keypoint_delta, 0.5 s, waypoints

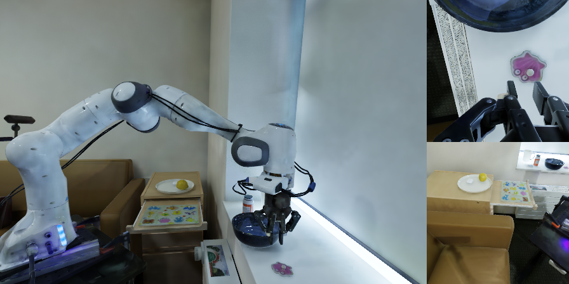R 187 374 592, 0 100 1, 100 0 -3, 27. Camera 506, 0 13 99, 100 0 0

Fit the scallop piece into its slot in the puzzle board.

R524541496506500498497499495
